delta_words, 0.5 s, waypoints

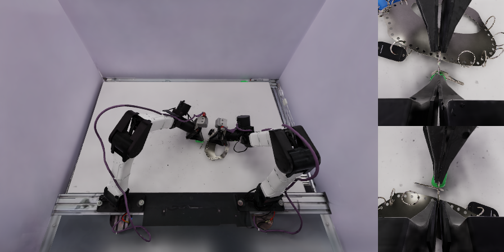R 115 808 407, -92 36 15, 16 1 99, 2. L 70 815 415, 85 47 -24, -18 -16 -97, 2. Camera 854, 0 86 52, 100 0 0

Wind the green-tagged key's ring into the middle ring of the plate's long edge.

R right 0 tipaway 0 close 2 L right 3 tipaway 0 close 2
